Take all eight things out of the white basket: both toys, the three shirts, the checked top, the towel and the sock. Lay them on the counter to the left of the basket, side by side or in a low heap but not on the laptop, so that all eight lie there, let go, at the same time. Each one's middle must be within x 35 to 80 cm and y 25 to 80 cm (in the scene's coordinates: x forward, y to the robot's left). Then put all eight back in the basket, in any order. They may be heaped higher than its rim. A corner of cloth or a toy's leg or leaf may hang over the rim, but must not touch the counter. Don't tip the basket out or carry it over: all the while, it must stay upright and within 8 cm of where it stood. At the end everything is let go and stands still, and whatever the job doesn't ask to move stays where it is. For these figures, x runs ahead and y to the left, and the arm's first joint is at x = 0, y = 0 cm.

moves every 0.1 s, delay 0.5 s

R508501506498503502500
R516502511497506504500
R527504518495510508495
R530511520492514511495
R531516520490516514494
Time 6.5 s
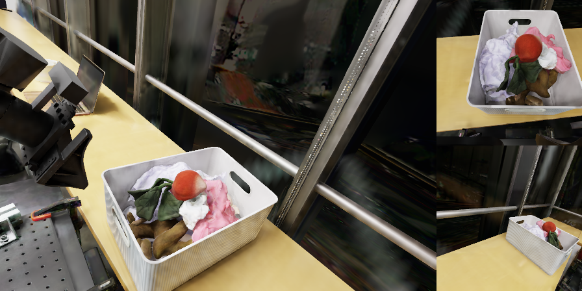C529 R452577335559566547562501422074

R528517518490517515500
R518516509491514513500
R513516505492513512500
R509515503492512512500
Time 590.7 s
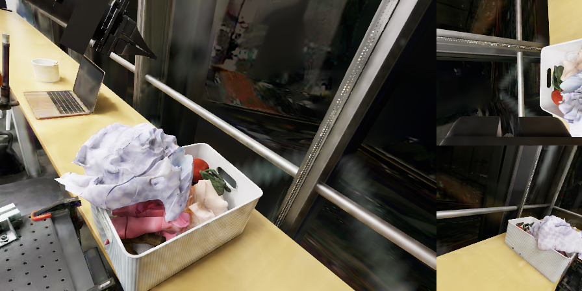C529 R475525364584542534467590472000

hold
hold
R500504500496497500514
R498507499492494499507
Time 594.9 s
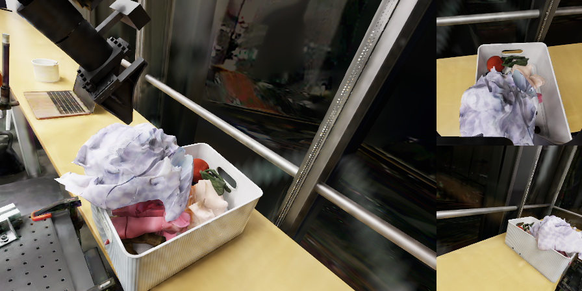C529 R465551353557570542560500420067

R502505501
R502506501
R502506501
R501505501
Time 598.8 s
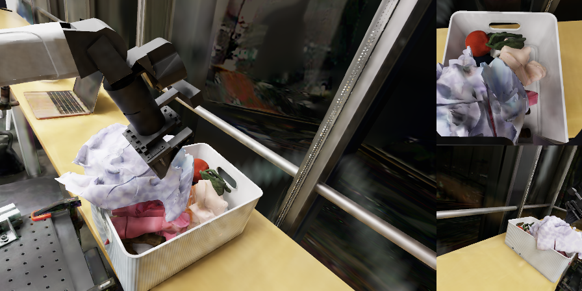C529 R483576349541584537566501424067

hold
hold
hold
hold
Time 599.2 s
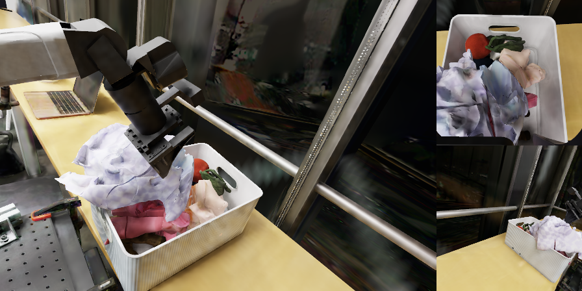C529 R484576349542583537565501424067

hold
hold
hold
R503505503
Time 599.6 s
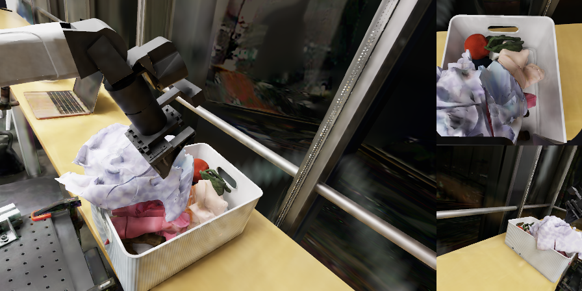C529 R484576349542583537565501424067

R506511506499500501500
R505511505
R506515507
R506516507498499502500
R506516508
R505514507
R504513506
R504512506499500502500
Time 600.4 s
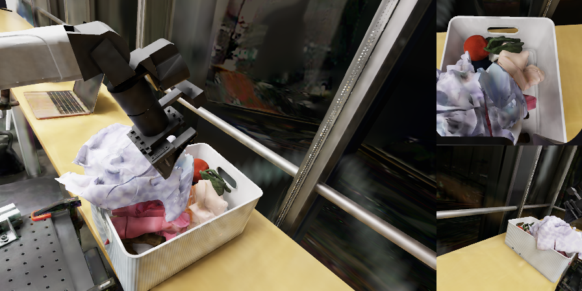C529 R485577349542583537565501424067

R505513506
R505515507
R503514506498499502500
R502510505
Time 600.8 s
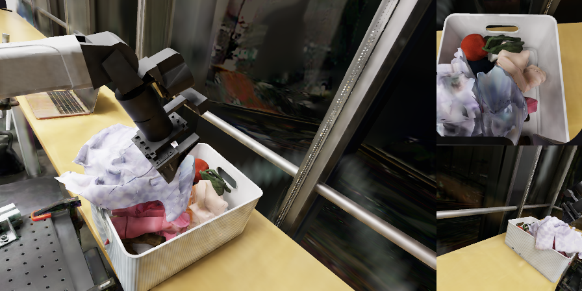C529 R487580350541583537565501424067

R501507504
R499505503499500501493
R499504503499500501493
R499505503499500501487
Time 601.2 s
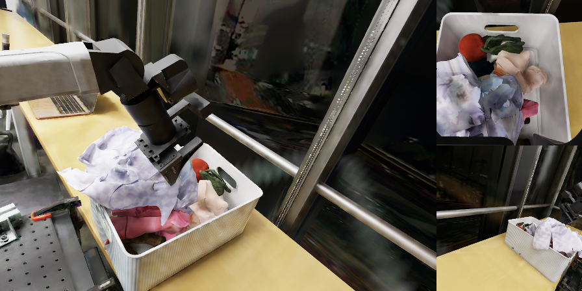C529 R489583351541584536565501424067

R499505503499500501487
R498505502499500501487
R498504502499500501487
R498503501499500501487
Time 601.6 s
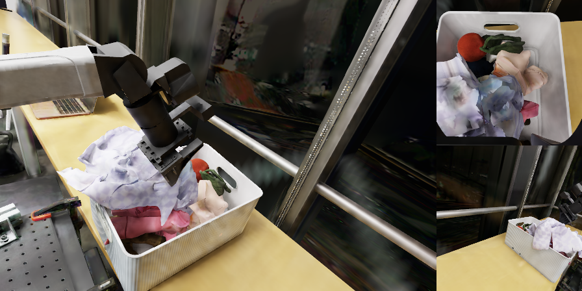C529 R489583352541584536565501424059

R499502500499500501487
R499501499499500501487
R499500498500500500488
R498498498500500500496
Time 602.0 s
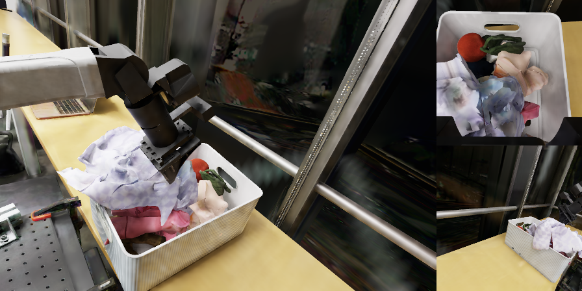C529 R489584353540584536565501424034

R498498498500500500491
R499498499
R499498499
R499498499
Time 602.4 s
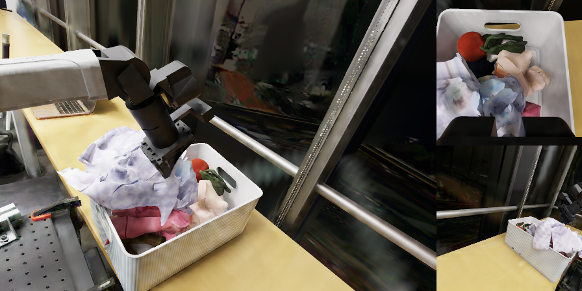C529 R489585353540585535566501424009

R499498499
R499498499
R499498499
R499497499
R499496499
R499496499
R499496499
R500496499
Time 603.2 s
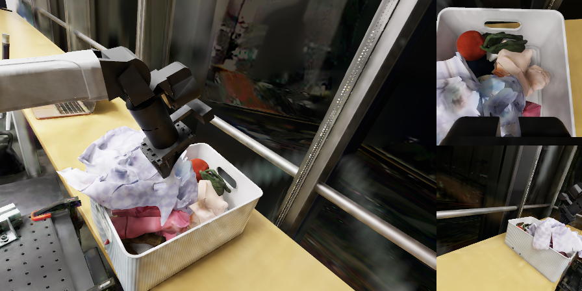C529 R489585353539585535565501424000

R500496500
R500497500
R501498500
hold
hold
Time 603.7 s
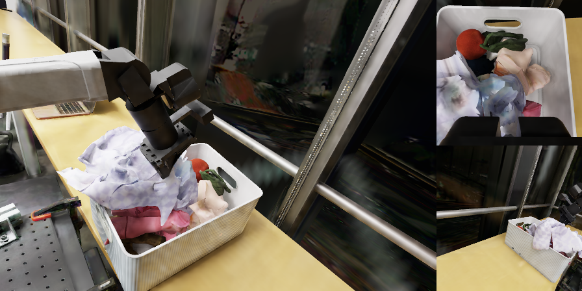C529 R489585353539585535565501424000

hold
R498490498502500498506
R494480495503500497506
R489464491505500494509
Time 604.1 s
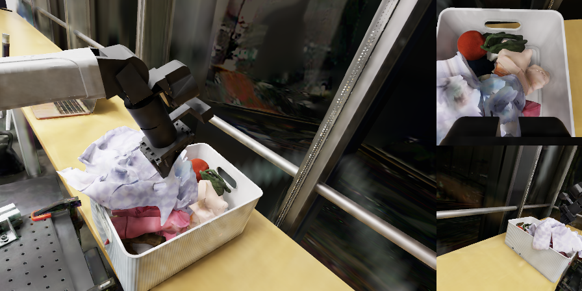C529 R489584353540585535565501424000

R486451489507500492507
R477445492508500491520
R470445496508500491516
R465459505506500495531
R463473515504500498520
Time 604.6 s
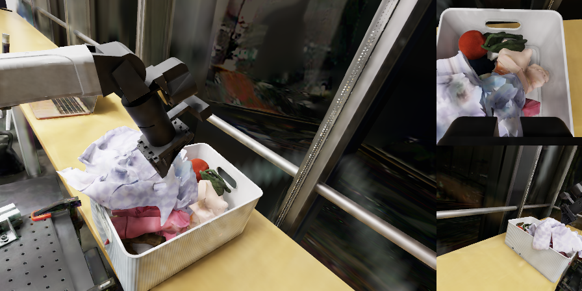C529 R487581351541584536566500424005

R463486521502500501512
R464497523499500503508
R465500521498500503511
R465499520498500502505
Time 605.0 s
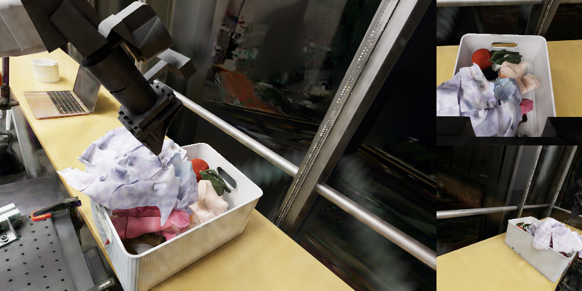C529 R481562348551575543565499424031

R465498520499500502504
R468499518499500502506
R473501516
R479503513498501502500
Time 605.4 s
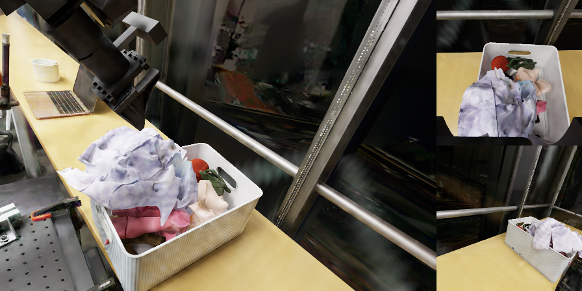C529 R469555356551572548568500427056

R487503507
R490502506
R492502506
R491502507
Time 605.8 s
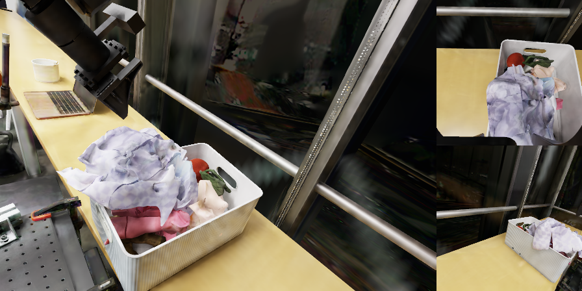C529 R457554364548572549571500430063

R491502508499500501500
R492502507
R492502506
R493503507
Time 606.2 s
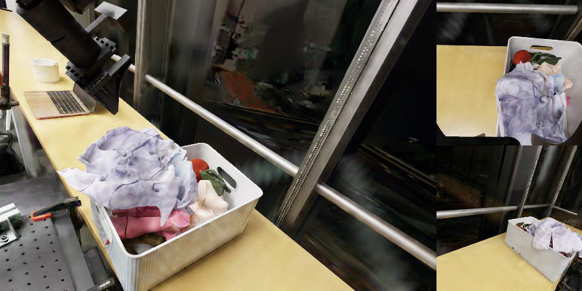C529 R452555367548573548571500430061

R493504507
R496503506
R498503504
R500503503
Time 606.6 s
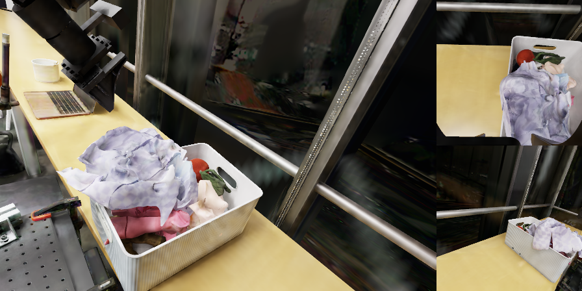C529 R449554368547573549572500430061

R500505503
R500505503
R500505503
R500505503
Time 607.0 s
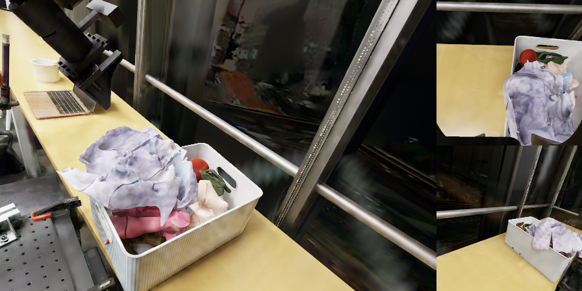C529 R447554369547573549572500430061

R501506504
R502507503
R502506502
R501503501
hold
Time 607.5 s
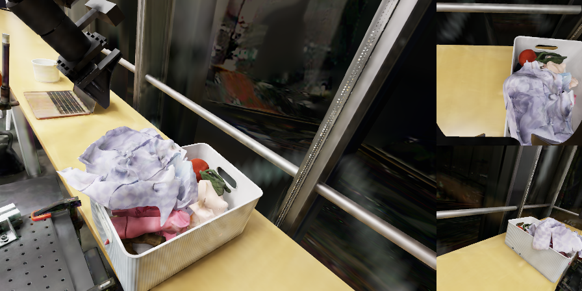C529 R447554369548573549571500430061

R500498500
R500498500
R500498500
R500498500
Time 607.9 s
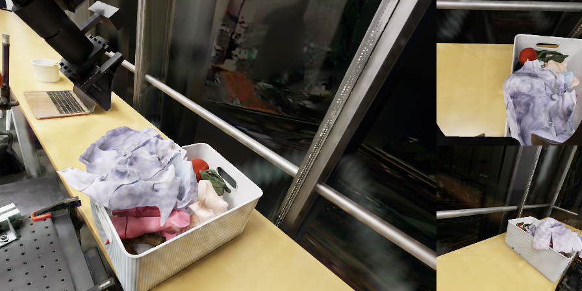C529 R447556370547575547571500430062

hold
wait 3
R502505499498496502500
R504511497497494503500
R505517497495491505500
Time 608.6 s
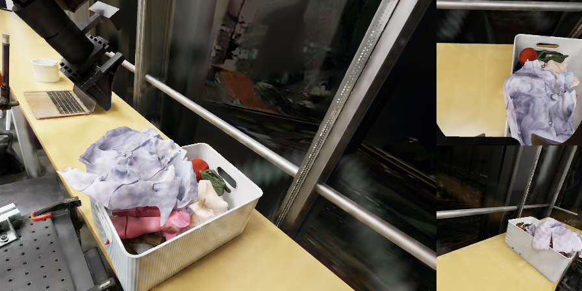C529 R447555370547574548571500430062

R506524496493490506500
R506529497491489507500
R505531497491488508500
R504534498490487509500
R505533499491488508500
R506534502492490507500
R506531506494492506500
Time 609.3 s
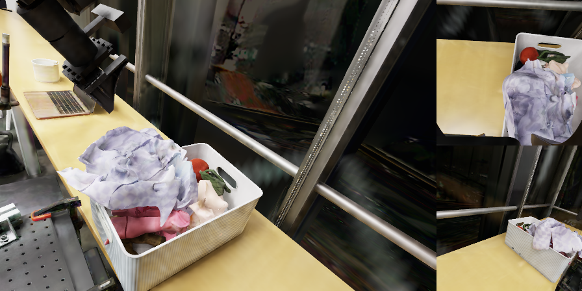C529 R449558369543577548575499434062

R505526505495494505500
R505525506496495505500
R505523505497496504500
R505518504498497503500
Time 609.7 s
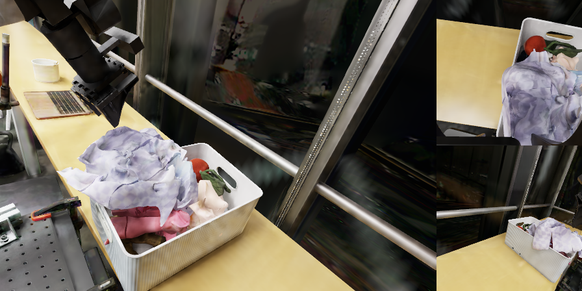C529 R451565369535583544580499440062

R505516504498498503500
R506516506499498502500
R507517506499498502500
R507515506499498502500
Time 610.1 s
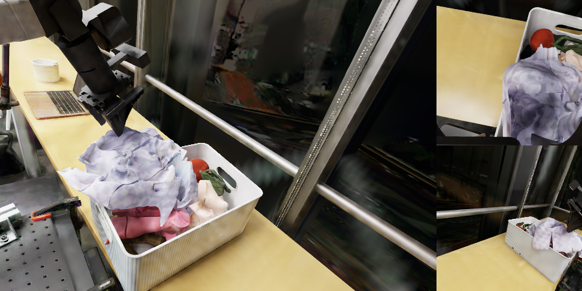C529 R452572371530586542582499443062

R507516506499498502500
R507518507498498502500
R506515505499498502500
R504513503499498502500
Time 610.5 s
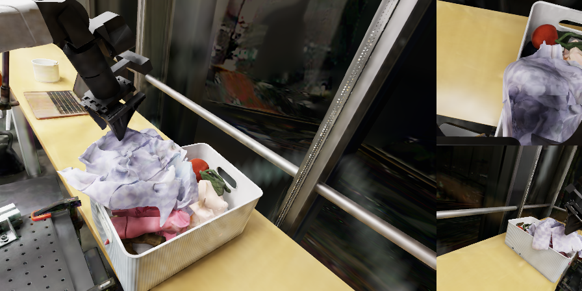C529 R453575372528587540582499443062

R503510502499498502500
R503510501499498502500
R502510501499498502500
R502510501499498502500
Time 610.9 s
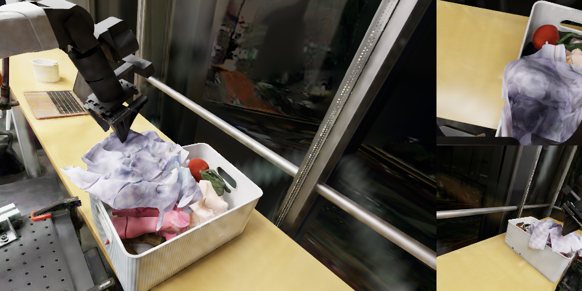C529 R454577373528587540583499444062

R502510501499498502500
R502509501
R502507500
R500503499
R499501498
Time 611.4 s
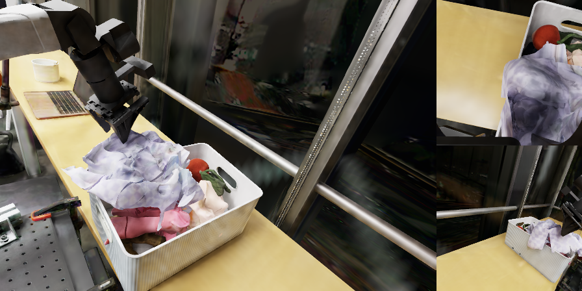C529 R454577373528587540583499444062

R499501497
R499500497
R499500497
R499500497
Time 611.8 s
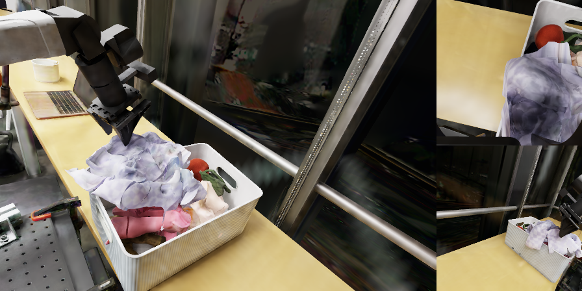C529 R455579374526588541584500446062

R498500498
R498500498
R499500498
R498500498
R499500498499501501493
R499500498499501501493
R499500498499501501485
R500498501501500500485
R501497504502500499485
R502497505502500499485
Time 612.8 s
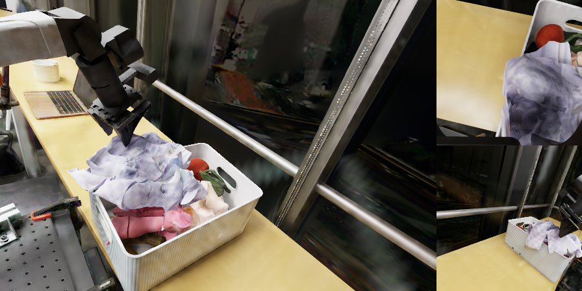C529 R455579374526588540584500446060

R502497505502500499485
R502496505502500499487
R501495504502500498492
R500495503502500498491
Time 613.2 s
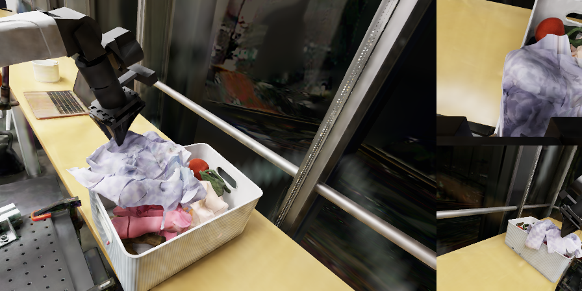C529 R454580372525589538584500445033

R500496502502500499494
R501496501502500499495
R501496501502500499495
R501497502
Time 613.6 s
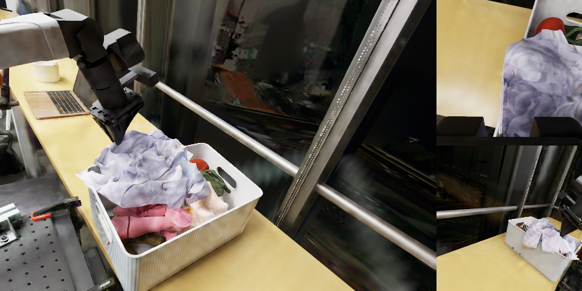C529 R455581373525589538584500445011

R500497501
R500497501
R499497500
R498497499
